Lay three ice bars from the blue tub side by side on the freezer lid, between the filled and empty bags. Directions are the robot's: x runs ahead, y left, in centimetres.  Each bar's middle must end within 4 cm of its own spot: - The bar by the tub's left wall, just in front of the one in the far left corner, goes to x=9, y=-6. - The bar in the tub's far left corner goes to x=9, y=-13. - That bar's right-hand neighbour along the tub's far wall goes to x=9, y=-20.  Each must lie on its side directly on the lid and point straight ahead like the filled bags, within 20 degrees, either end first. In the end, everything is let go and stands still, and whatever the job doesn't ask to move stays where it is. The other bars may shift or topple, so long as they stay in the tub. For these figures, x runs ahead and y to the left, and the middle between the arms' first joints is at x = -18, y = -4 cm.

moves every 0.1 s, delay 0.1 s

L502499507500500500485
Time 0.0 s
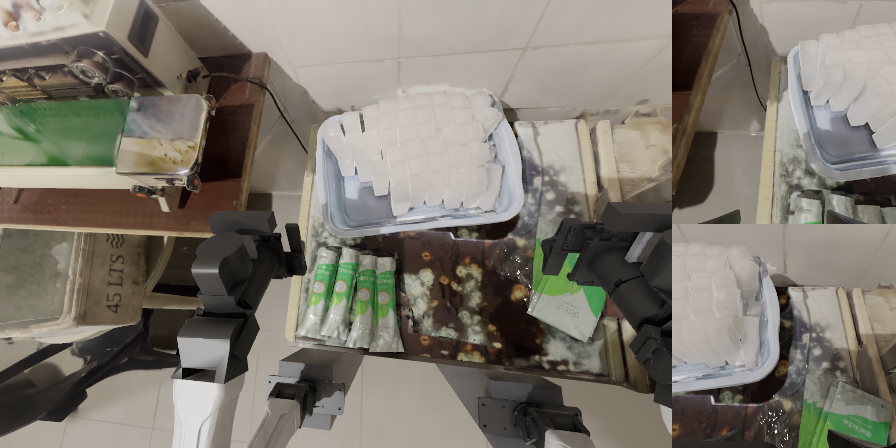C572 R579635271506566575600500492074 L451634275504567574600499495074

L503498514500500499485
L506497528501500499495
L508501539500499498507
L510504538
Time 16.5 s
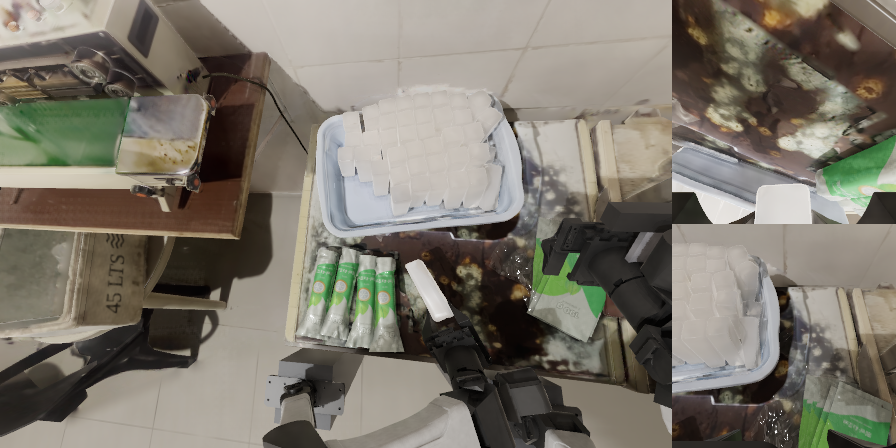C572 R579635271506566575600500492074 L530664245497584555409520465040

L525521497496519510490
L520513499498515506490
L516514500498517506490
L511513502499517505490
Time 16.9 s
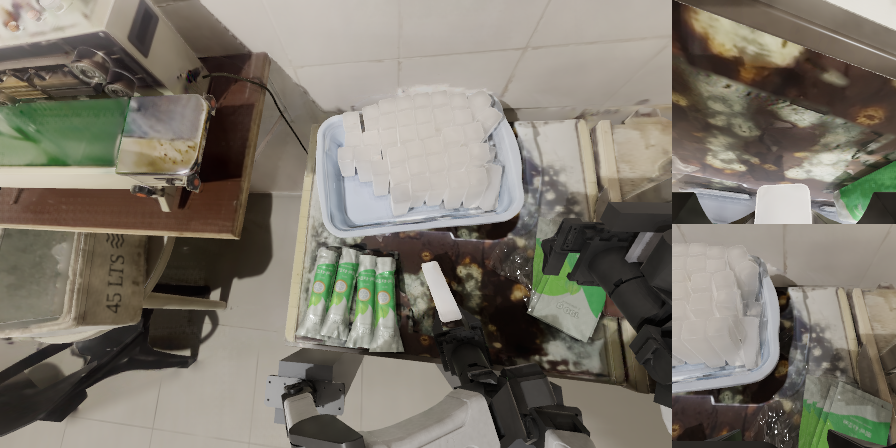C572 R579635271506566575600500492074 L535672244495587550403507478040

L508512503500516504490
L502516504500514505490
L500516504500512505490
L501514505501511504490
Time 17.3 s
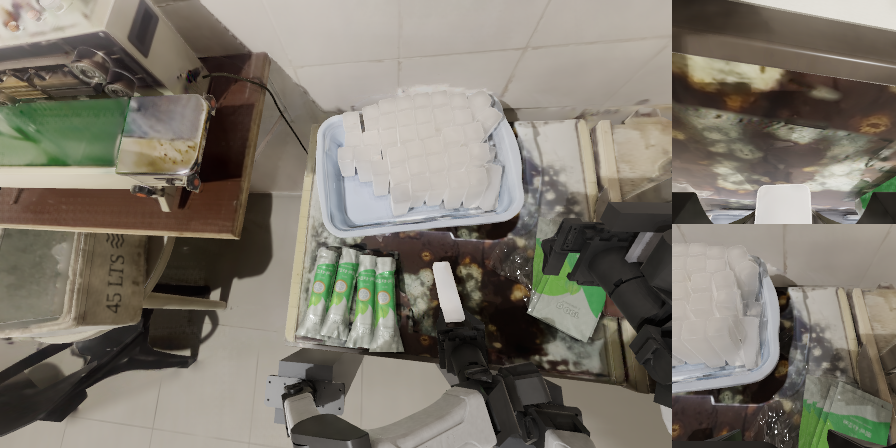C572 R579635271506566575600500492074 L537677244498587549400501494040

L500511506501509503490
L499509507501505501490
L499507508501503500490
L498507509
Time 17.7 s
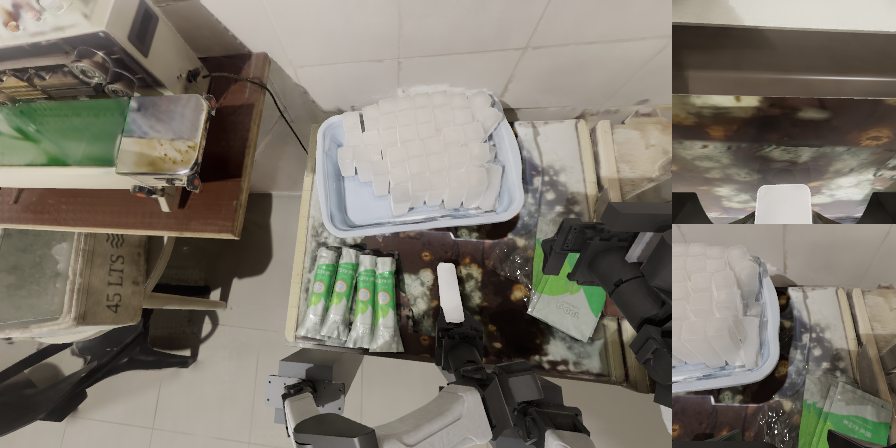C572 R579635271506566575600500492074 L538680243498588548400497502040

L496507509
L495506508
L494505507
L494504507
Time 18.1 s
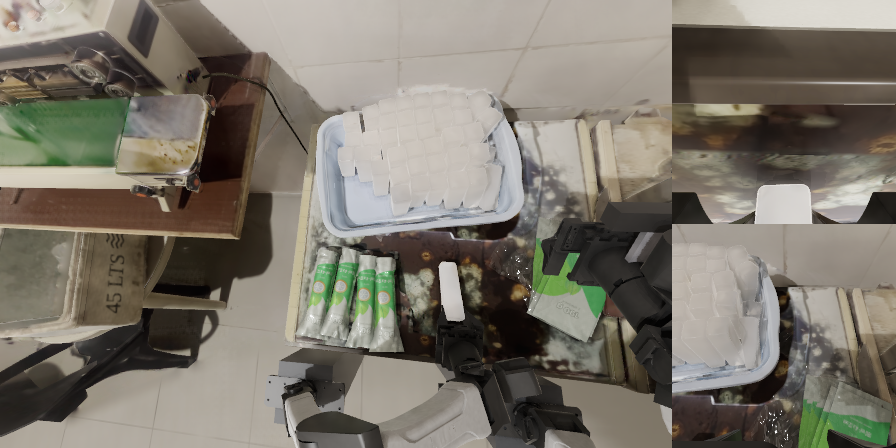C572 R579635271506566575600500492074 L539682244499588548400497503040

L493504506
L493504506
L493504506
L492504506
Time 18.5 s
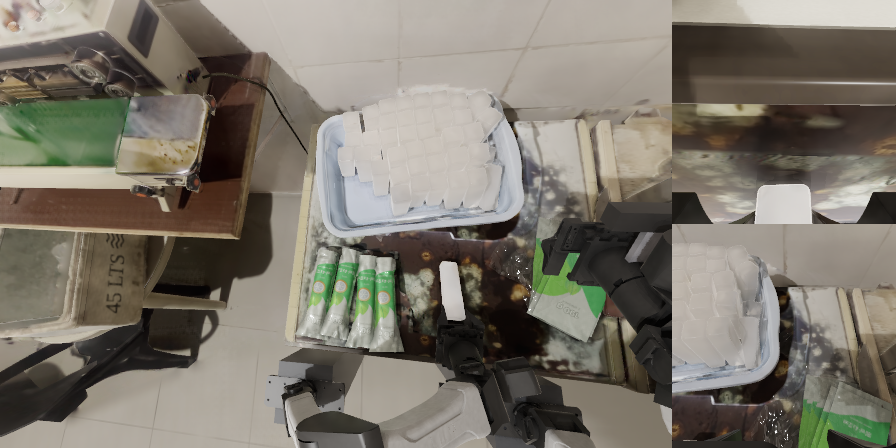C572 R579635271506566575600500492074 L539682244500587549400498503040

L492503505
L492503504
L494501503
L496499501
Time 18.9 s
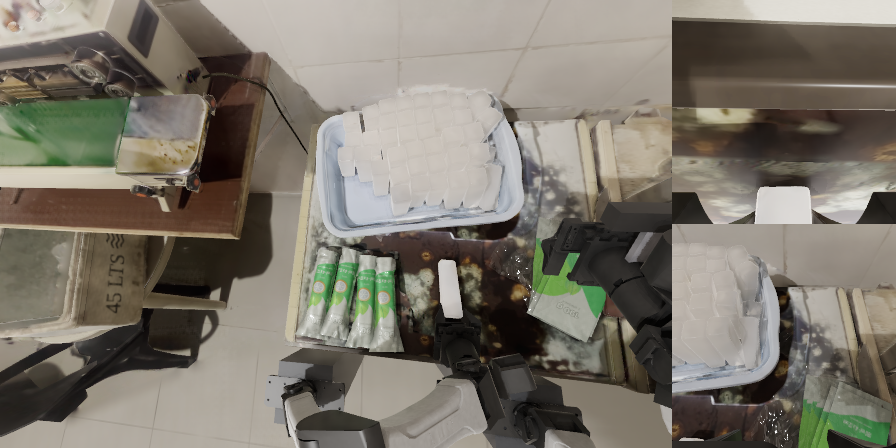C572 R579635271506566575600500492074 L538684246499587549400498503039

L498497500
L499497500
L499497500
L499497500
L499497500
L499498500
L499498500
L499497500
L499498500
L499498500
L499498499
L500498499
L500498499
L501498499
L501498499
L501498499501500500518
L501498500501500500518
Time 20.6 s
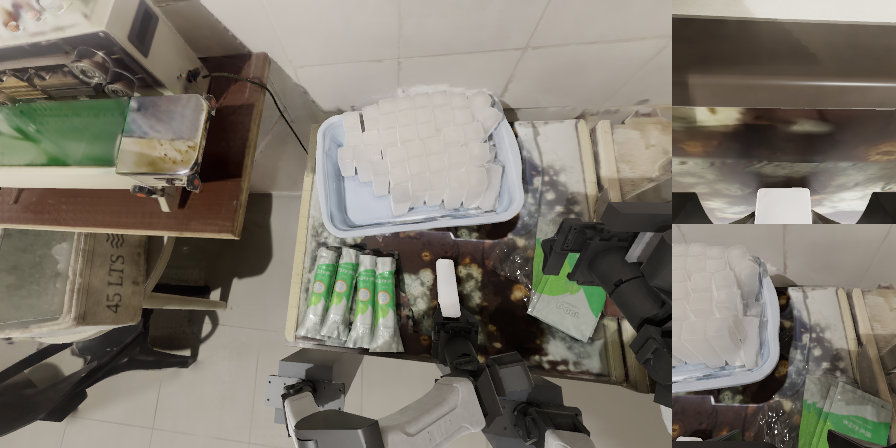C572 R579635271506566575600500492074 L537684246499587549400497502039

L501498500501500500517
L502498500
hold
hold
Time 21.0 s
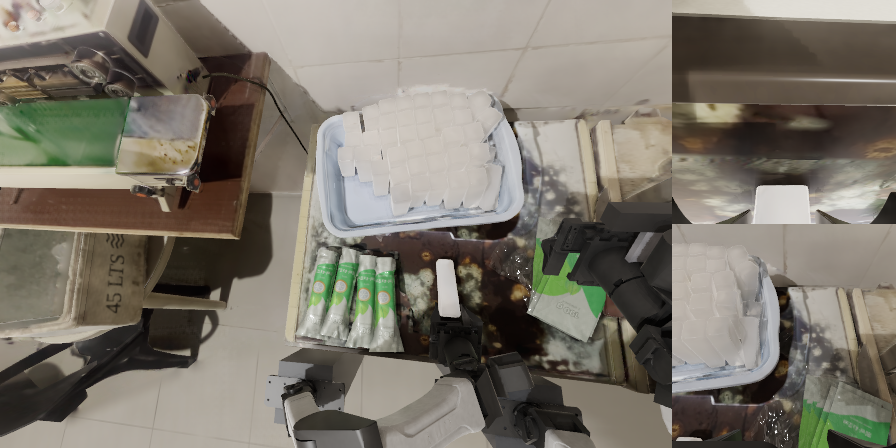C572 R579635271506566575600500492074 L537683246499587549400497502055

hold
hold
L502495500
L502489500
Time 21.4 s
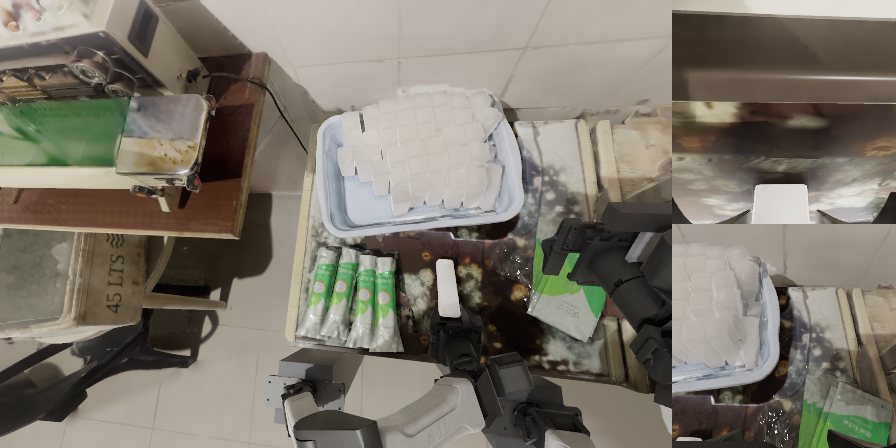C572 R579635271506566575600500492074 L537683246498587549400497502055

L502474500502495496500
L502461501503491493500
L499449502505485489500
L495444501507481487500
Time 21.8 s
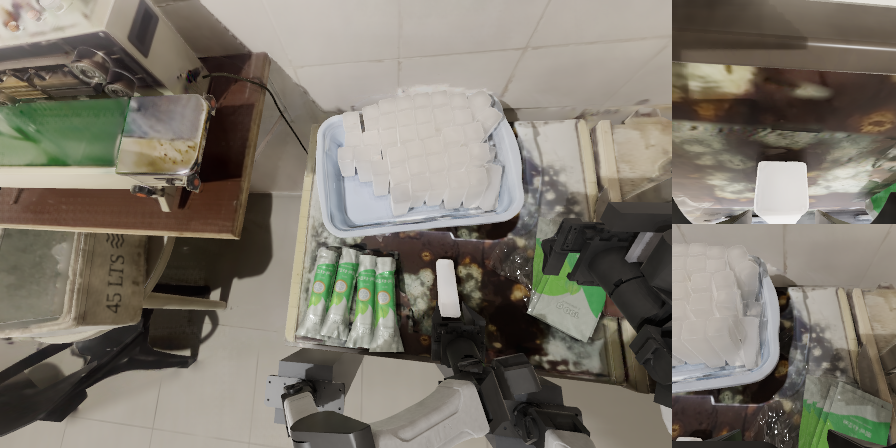C572 R579635271506566575600500492074 L537676247498586551400500497055

L482446502507478486500
L469449503507477487500
L460453508507476487500
L458454512507476486500
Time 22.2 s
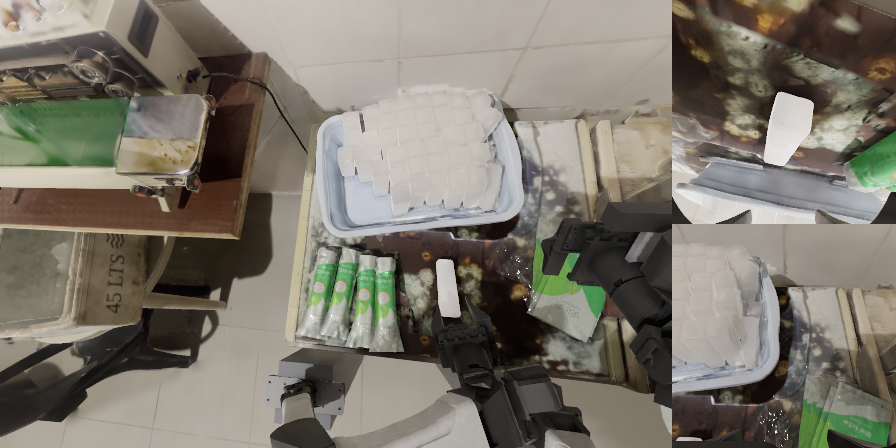C572 R579635271506566575600500492074 L532657248500581558405518476055

L460459518507476484500
L459463524507476484500
L461468528507476483500
L463473530507477483500
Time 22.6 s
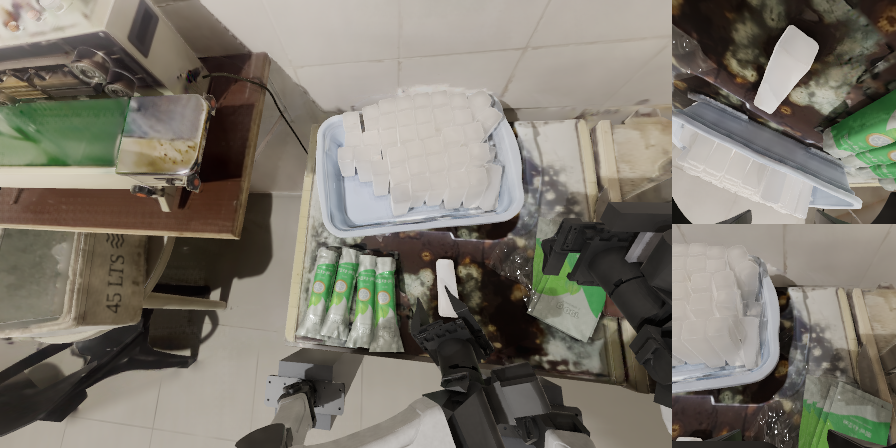C572 R579635271506566575600500492074 L520644254500577564417536457055

L467479532507479483500
L470483534507480483500
L482491526506486486500
L486495528507486485500
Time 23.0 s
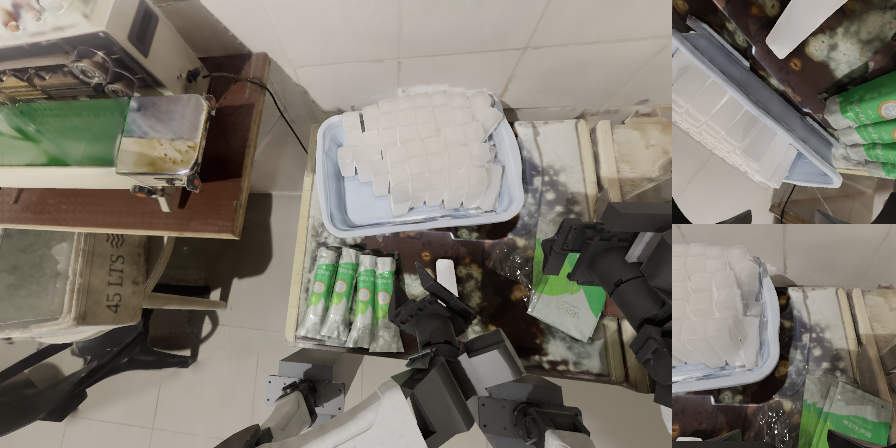C572 R579635271506566575600500492074 L509636263496572569434550444055

L487498532507486483500
L489500529506488485500
L487500533507487483500
L488500535507487481500
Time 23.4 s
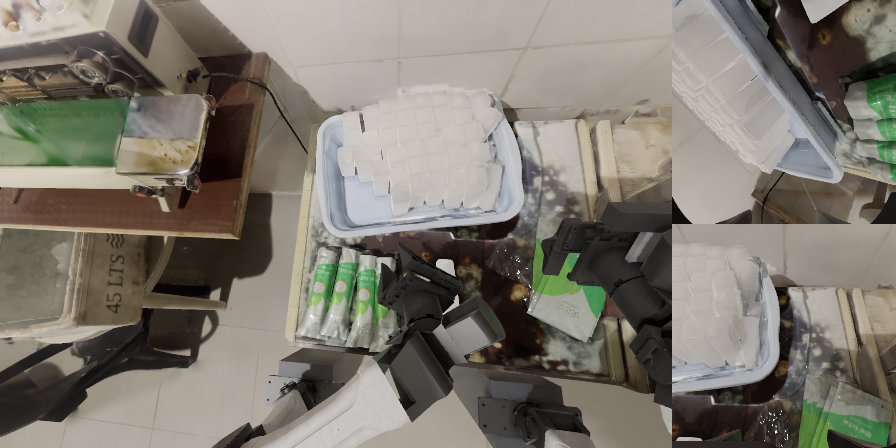C572 R579635271506566575600500492074 L503635271495569572449560439055

L492502529506490484500
L491503533506489482500
L493505535506489480500
L496506529505492482500
